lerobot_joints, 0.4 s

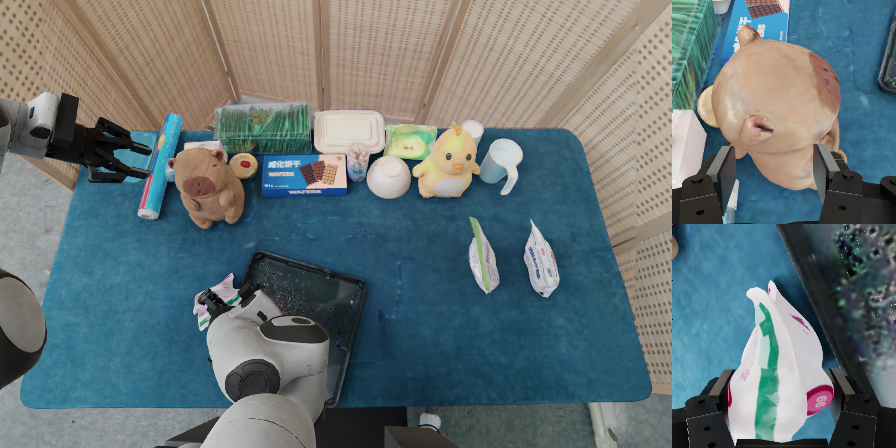R joints -87 -33 136 -142 -30 208 91, 340 222 77, 40 44 -80, -55 -59 -59, 52. L joints 12 31 20 -95 -52 98 86, 613 394 204, 11 -70 -71, -99 -16 0, 45. Camera 242 -30 869, 35 2 -94, 4 -100 0
{"right_j1.pos": -87.1, "right_j2.pos": -33.2, "right_j3.pos": 136.4, "right_j4.pos": -141.8, "right_j5.pos": -30.3, "right_j6.pos": 208.0, "right_j7.pos": 91.4, "right_grip.pos": 62, "left_j1.pos": 11.8, "left_j2.pos": 31.2, "left_j3.pos": 19.7, "left_j4.pos": -95.3, "left_j5.pos": -51.9, "left_j6.pos": 98.1, "left_j7.pos": 86.4, "left_grip.pos": 53}

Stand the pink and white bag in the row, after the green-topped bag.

{"right_j1.pos": -85.8, "right_j2.pos": -24.8, "right_j3.pos": 134.6, "right_j4.pos": -142.6, "right_j5.pos": -33.6, "right_j6.pos": 201.2, "right_j7.pos": 90.8, "right_grip.pos": 62, "left_j1.pos": 11.8, "left_j2.pos": 31.2, "left_j3.pos": 19.7, "left_j4.pos": -95.3, "left_j5.pos": -51.9, "left_j6.pos": 98.1, "left_j7.pos": 86.4, "left_grip.pos": 53}
